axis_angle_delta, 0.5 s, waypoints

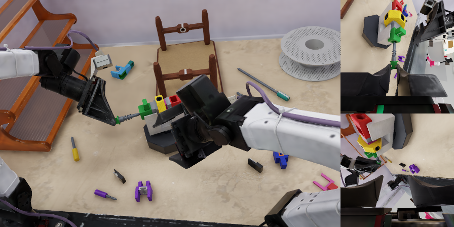R 174 -40 140, 45 54 -71, -58 -42 -69, 77. L 249 120 126, -8 -87 -48, -66 -31 69, 18. Camera -250 -196 701, 65 21 -73, 14 -98 -16

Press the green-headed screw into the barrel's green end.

right position: 0.0 0.0 0.0; rotation: -0.44 -0.89 -0.06 0.1; gripper: 7.6
left position: 0.5 -0.7 -0.2; rotation: -0.07 -0.15 -0.99 0.5; gripper: 0.4
